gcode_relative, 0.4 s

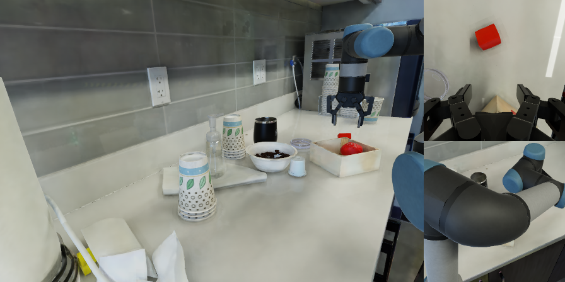R 434 -309 99, 0 0 -100, -96 -28 0, 64. Camera 83 535 328, 76 -57 -31, -62 -78 -7

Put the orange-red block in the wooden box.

G91 G1 X24.2 Y-49.1 Z-9.4 A-0.1 B0.0 C16.1 S64.2
